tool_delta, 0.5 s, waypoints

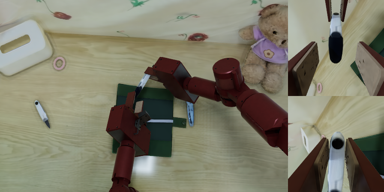R 23 961 257, -67 65 37, 51 76 -41, 16. L -25 943 171, 13 45 89, 50 74 -45, 38. Camera 1106, 0 98 19, 100 0 0

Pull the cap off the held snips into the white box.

R501503500499500501484 L499500521500500501466
